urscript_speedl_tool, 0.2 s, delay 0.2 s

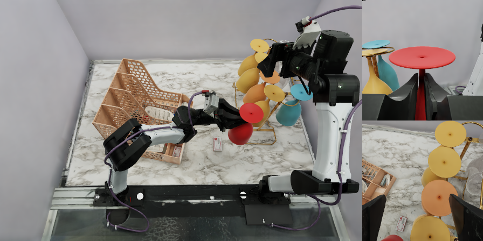R 301 534 509, -30 40 87, 95 12 27, 87. L 217 634 361, 87 -46 -14, -16 0 -99, 10. Camera 973, 0 88 48, 100 0 0

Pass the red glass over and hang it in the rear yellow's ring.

speedl(in_tool([-0.034, -0.089, -0.079, 0.37, -0.03, -0.29]), a=5) # right
rq_move(0) # right
speedl(in_tool([0.001, -0.002, -0.002, 0.00, 0.00, 0.00]), a=5) # left
rq_move(255) # left
